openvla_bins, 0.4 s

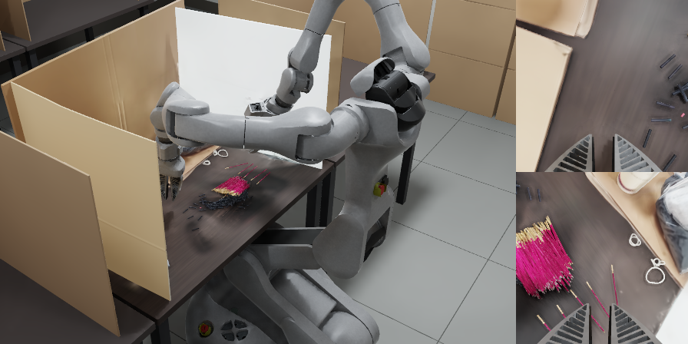R -22 -84 2086, -41 57 71, -25 -82 52, 18. L -283 76 1971, -7 74 67, 97 21 -14, 18. Camera 1230, 0 -83 -56

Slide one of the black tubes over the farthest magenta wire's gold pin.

112 136 163 109 144 94 37 139 137 124 114 160 147 38
